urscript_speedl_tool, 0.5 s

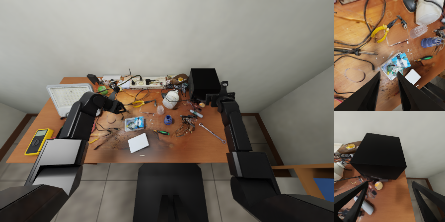R 293 502 395, 8 53 85, 99 -13 -2, 99. L -264 532 315, 35 91 22, 87 -24 -42, 38. Base. Camera 668, 0 87 50, 100 0 0

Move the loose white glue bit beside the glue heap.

speedl(in_tool([0.000, 0.000, 0.000, 0.00, 0.00, 0.00]), a=5) # right
rq_move(2) # right
speedl(in_tool([-0.052, 0.023, 0.021, -0.45, -0.49, 0.10]), a=5) # left
rq_move(219) # left
set_base([0.000, 0.000, 0.000])
